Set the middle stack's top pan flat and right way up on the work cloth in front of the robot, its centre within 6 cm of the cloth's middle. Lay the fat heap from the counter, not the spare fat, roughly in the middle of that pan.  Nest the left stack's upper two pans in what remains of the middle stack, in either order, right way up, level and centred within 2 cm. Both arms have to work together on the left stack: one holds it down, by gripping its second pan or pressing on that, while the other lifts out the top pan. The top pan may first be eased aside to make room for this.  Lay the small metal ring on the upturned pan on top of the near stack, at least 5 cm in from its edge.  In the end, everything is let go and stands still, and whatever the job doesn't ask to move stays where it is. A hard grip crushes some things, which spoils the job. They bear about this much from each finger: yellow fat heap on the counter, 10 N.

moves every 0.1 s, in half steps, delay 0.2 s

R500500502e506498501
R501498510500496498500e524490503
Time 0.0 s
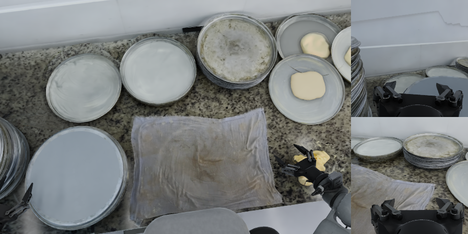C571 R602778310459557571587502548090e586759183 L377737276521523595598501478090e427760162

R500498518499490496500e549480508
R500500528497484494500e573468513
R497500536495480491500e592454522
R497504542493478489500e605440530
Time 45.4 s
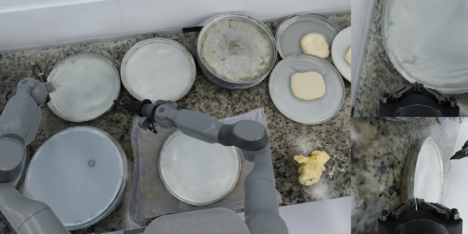C571 R430809370422550537455413523006e561728304 L356804379478587544539549422000e387692272

R504452502494500485495
R510450499492500483495
R516452498492500483495
R527464495494500483495
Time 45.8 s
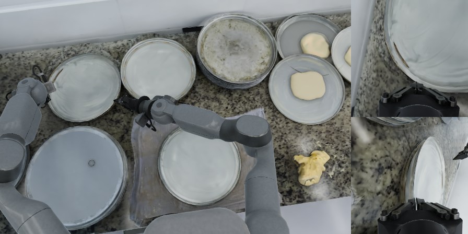C571 R431803369427560534447420528005e562723306 L356804379478587544539549422000e387692272

R531478496496500487495
R523488497497500494495
R523498497499502496495
R521504495
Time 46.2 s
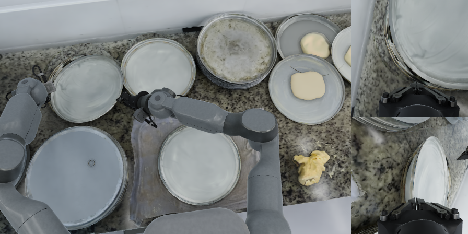C571 R435798367434568531439427531005e564716309 L356804379478587544539549422000e387692272

R521506495501500496496
R519506496
R512502500
R510504501
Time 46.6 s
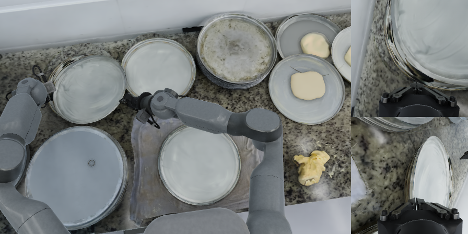C571 R438798366435569531438428531005e567715309 L356804379478587544539549422000e387692272

R510506501
R512508500
R512510498
R510510497
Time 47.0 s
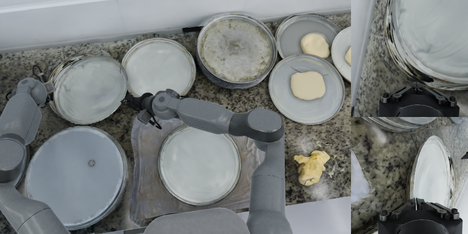C571 R440798365435570531438428531005e568714308 L356804379478587544539549422000e387692272

R508508499
R506504501
R504504501
R502504500
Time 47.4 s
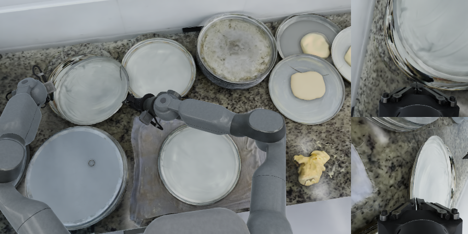C571 R441799365435570531438428531005e569715308 L356804379478587544539549422000e387692273

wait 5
R502500500498500500519 L499514506498502500500
R500500500498500500519 L500528514498506500500
R500498500500500500515 L500540514
R498498500500500500505 L496540512498502500500
L497526506
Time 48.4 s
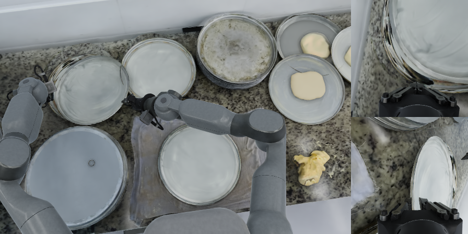C571 R441800365436570531438429532020e569715308 L357808381479588544537548420000e389695274

R491506505 L496520503
R485514506 L496522501
R486514502 L502522500
R488514500 L504516502
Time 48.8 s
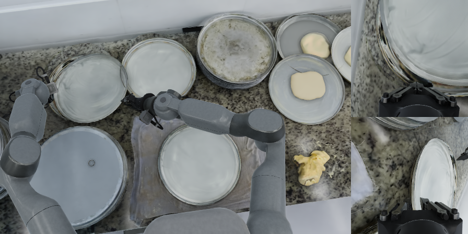C571 R441800366436570531438429532023e568715308 L356813381480588543536547420000e393701277

R488514502 L501512504
R490514503 L502512502
R490510499 L502508502
R496506498 L502508502e513502510
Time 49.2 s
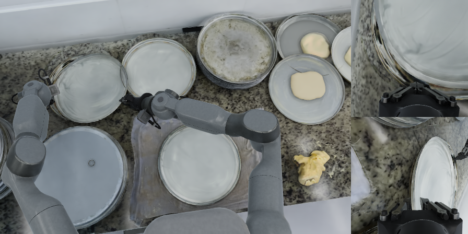C571 R439803367436570531438429532023e566716308 L356817381480588543536547420000e395705278

R498504498 L504510502e515504510
R498504498500500500477 L498506502
R500504498500500500477 L496506501
R498504498500500500487 L500508500
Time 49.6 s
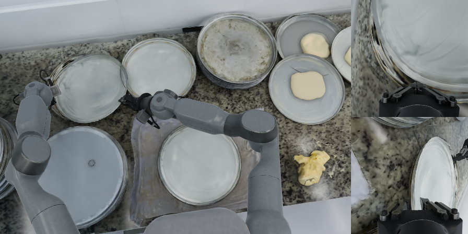C571 R438803367436570531438429532018e564717308 L356819382480588543537547420000e397706279

R500504498500500500495 L502506498
R500502498500500500495 L502506496
R500502498500500500495 L502506496
L502504496
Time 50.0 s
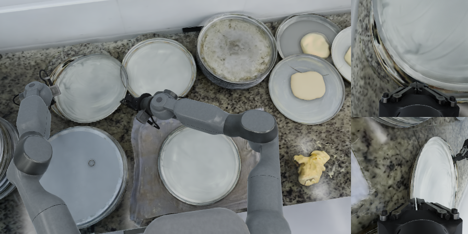C571 R438803367436570531438428532006e564717308 L356819382480588543536548420000e397707279

L502504496
L502504496
L501504496
L500504498
hold
L500502498
L500502498
L500504498
R504494499 L500502498
R511486495
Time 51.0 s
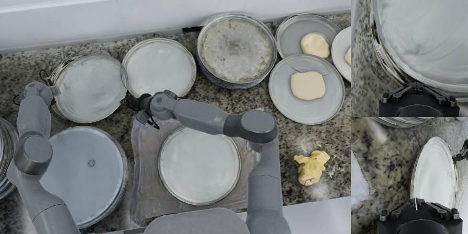C571 R438803367436570531438428532006e565717308 L356819382480588543536548420000e397707279

R514486498502500502495 L500502498
R512486500 L500502498
R510488501 L500502498
R508492503501500504495 L500502498
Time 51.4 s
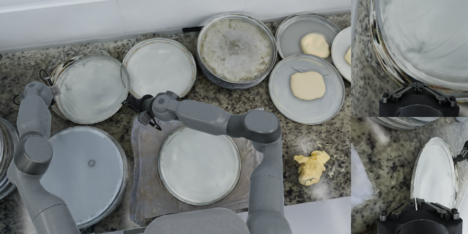C571 R440803365435570531438428532006e567717308 L356819382480588543536548420000e398707279

R505496507 L500502498
R505498507
R505500505
R503500504
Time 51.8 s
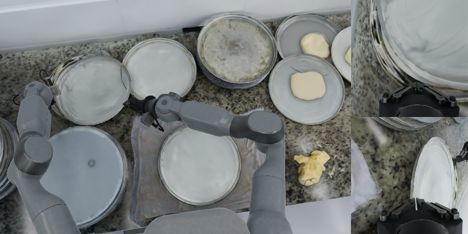C571 R441803365434569531439427531006e569717307 L356819382480588543536548420000e398707279

R503500504
R501498504
R501498504
R501498504
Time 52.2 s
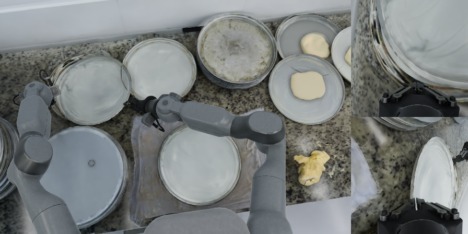C571 R442803365434568531439427531006e570717307 L356819382480588543536548420000e398707279

R501498504
R501498504
R501498504
R501498504
R501498504
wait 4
R500500500502500500523
R500502498502500500523
R501502496500500502518
R501504496500500500505
R494512499
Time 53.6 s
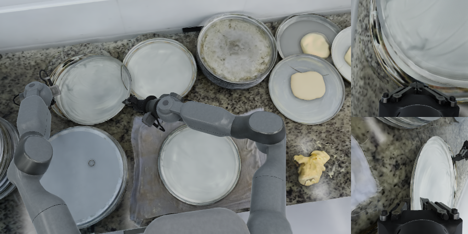C571 R442803365434568532439426531025e570717307 L356819382480588543536548420000e398707279

R486516502
R482518500
R486514496
R489512494
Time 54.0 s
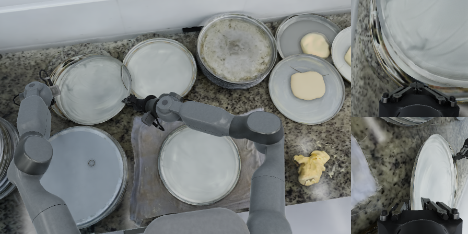C571 R441804367434568532439427531027e569718307 L356819382480588543536548420000e398707279

R490512497
R488512496
R488512496
R488510496
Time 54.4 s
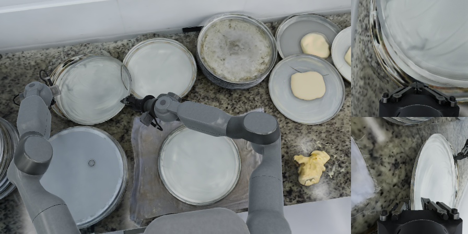C571 R440806367434568532439427531027e566719307 L356819382480588543536548420000e398707279

R491508495
R493506495
R495504493
R495502493500498502473
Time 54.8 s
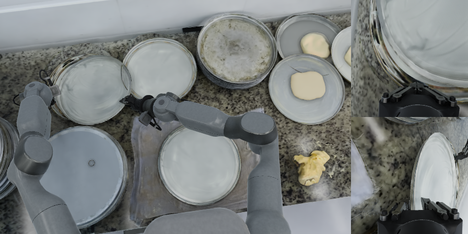C571 R439807368434568532439427531027e565719307 L356819382480588543536548420000e398707279

R495500495500498502473
R497502496498500500483
R501506496498500498487
R501506496498500498487
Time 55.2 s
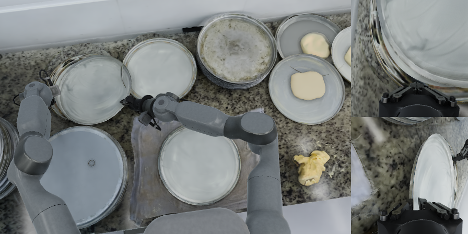C571 R438807368433567532440426530014e565720307 L356819382480588543536548420000e398707279

R501506496500500500487
R501506496
R501506496
R502506496
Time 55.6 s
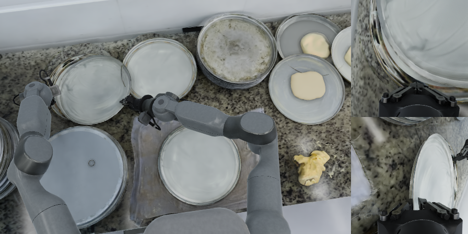C571 R438807368433567532440426531014e564720307 L356819382480588543536548420000e398707279

R502506496
R501504496
R501504496
R502504496
R502504496
R502504498
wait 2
R500504498498500498514
R500504498498500498510
R498498502500500500507
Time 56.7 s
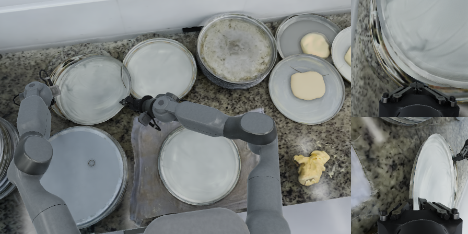C571 R438807367433567532440426531015e565720307 L356819382480588543536548420000e398707279

R493488505
R495490505
R496492503
R500490502
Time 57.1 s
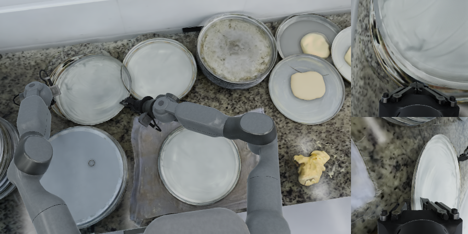C571 R438808367434568531439427531023e564720307 L356819382480588543536548420000e398707279

R506490501
R510492499
R512494500
R508494501
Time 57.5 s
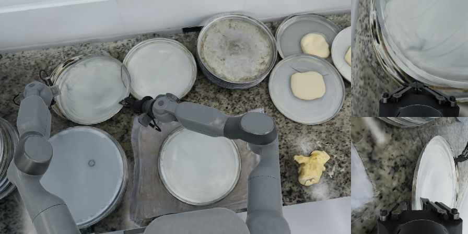C571 R438807366434568531439427531023e565720307 L356819382480588543536548420000e398707279

R506496503
R503498504
R504498502500500500477
R504498502500500500477
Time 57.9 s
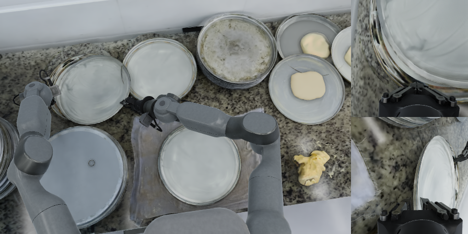C571 R439807366434568532439427531023e566719307 L356819382480588543536548420000e398707279

R502498502500500500487
R500498500500500500493
R500498500500500500493
R500498500500500500493
